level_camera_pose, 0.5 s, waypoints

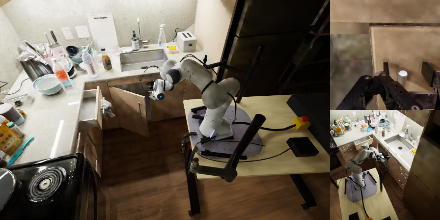R -114 1063 1380, -23 37 90, 97 -1 25, 56. Camera 881, 0 72 70, 100 0 0
R471766595477537590597499525056

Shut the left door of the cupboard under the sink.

R476758566482539590598497521039
